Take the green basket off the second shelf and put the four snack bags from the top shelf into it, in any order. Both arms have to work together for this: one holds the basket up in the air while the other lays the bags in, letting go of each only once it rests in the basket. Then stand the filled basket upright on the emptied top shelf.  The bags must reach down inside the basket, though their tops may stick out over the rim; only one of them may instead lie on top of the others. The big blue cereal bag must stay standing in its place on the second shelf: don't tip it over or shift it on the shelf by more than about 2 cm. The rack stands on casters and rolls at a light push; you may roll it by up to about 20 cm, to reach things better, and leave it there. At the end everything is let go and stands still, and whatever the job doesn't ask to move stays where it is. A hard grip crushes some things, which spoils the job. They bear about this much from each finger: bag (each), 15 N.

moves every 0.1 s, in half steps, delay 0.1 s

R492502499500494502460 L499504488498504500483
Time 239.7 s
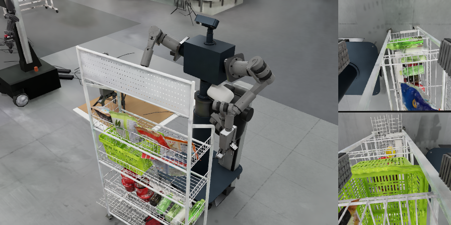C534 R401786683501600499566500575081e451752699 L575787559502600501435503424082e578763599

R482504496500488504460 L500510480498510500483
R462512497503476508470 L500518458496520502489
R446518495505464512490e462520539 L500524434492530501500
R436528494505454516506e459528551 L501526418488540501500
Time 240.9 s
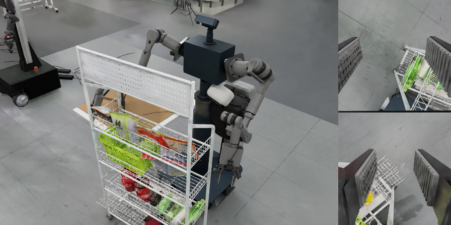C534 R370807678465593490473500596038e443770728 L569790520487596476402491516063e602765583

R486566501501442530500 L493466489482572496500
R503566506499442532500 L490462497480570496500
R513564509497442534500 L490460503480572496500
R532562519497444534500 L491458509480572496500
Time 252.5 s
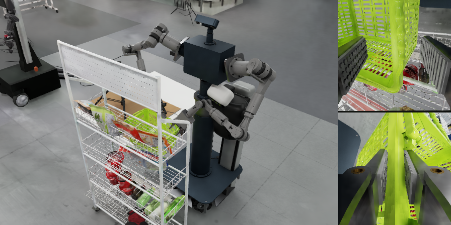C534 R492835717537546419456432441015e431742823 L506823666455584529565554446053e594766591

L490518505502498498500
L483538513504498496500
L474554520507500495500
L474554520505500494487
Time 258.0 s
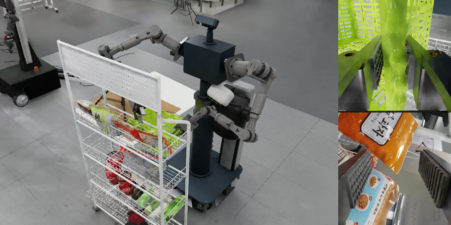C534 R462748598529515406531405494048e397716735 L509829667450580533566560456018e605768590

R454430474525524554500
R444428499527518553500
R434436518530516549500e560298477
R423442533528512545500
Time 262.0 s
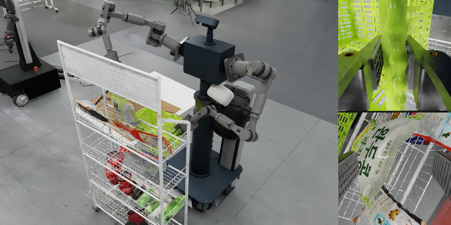C534 R429727646523594474474480405070e399653739 L509829667450580533566560456018e607770593

R511488517512552479500
R507492511509534487500
R505496509505518492500
R502498504502508496500
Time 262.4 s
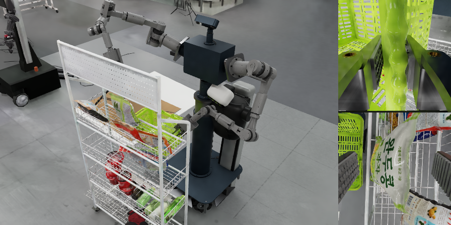C534 R432725649528592473443493418070e398653743 L509829667450580533566560456018e607770593

hold
hold
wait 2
R500512498500502500500
R498526496500504498500
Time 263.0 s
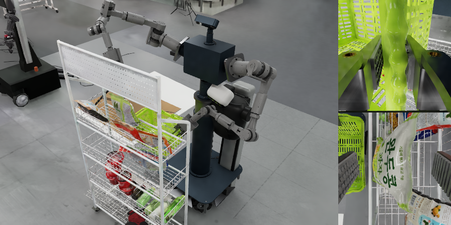C534 R432725649528592473440495420070e398652743 L509829667450580533566560456018e607770593

R497552492504506496500
R495576490506508497500
R503590492509508495500
R509594495511506491500e485560469
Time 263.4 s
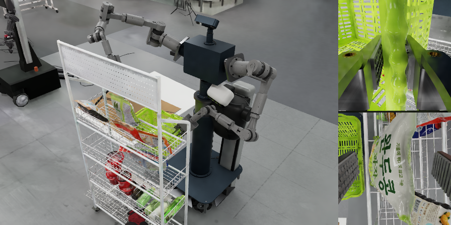C534 R431737647529592474436499423070e397657741 L509829667450580533566560456018e607770593

R514574505511502489495e486558475
R519554514511502489495
R526520528509496495495
R532496545504492498495
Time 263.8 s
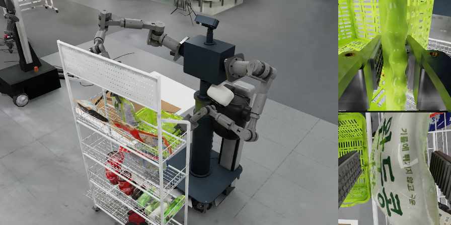C534 R434751649535592481435509425066e395666737 L509829667450580533566560456018e607770593

R525488536500494500495
R514488525498496502495e494500522
R507494513498498500495e495506512
R502498502500500500495
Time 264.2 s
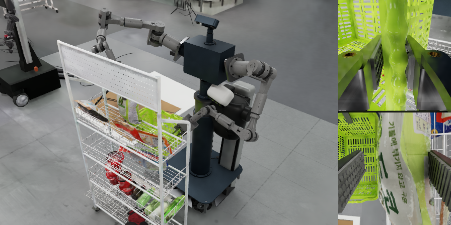C534 R439749656536592482438509422060e394665740 L509829667450580533566560456018e607770593

R500500500500500500495
R500500500500500500495
R500500500500500500495
R500500500500500500495
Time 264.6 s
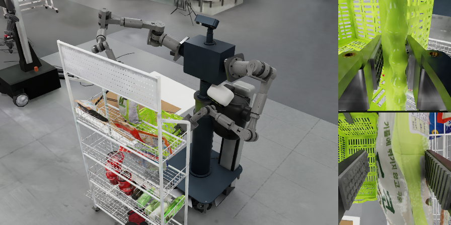C534 R440749656536592482438509422052e394665741 L509829667450580533566560456018e607770593

R500500500500500500495
R500500500500500500495
R500500500500500500495
R500500500500500500495
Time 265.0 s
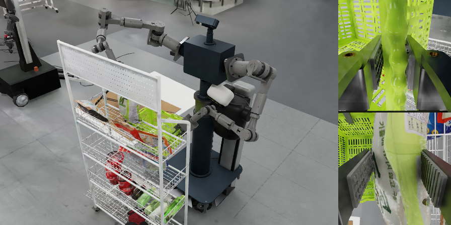C534 R440749656536592482438509422045e394665741 L509829667450580533566560456018e607770593

R500500500500500500495
R500500500500500500495
R500500500500500500495
R500500500500500500495
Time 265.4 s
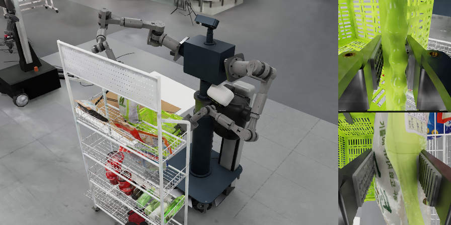C534 R440749656536592482438509422040e394665741 L509829667450580533566560456018e607770593

R500500500500500500495
R500500500500500500495
R500500500500500500495
R500500500500500500508
